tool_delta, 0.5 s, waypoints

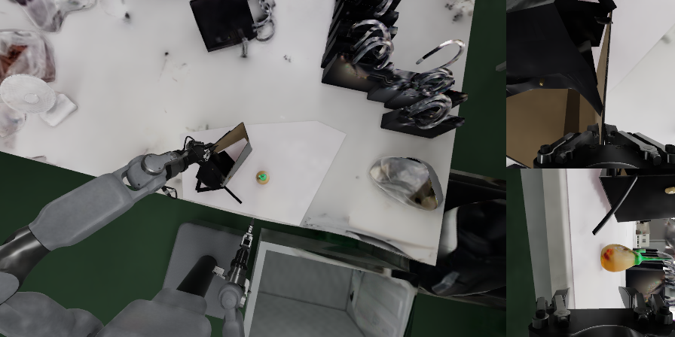R -1 1038 -145, 29 31 90, 10 -95 30, 59. L -132 858 155, 50 77 41, -63 0 78, 5. Camera 1077, 0 100 8, 100 0 0

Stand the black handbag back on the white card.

R500500500500500500501 L511496512500500500495
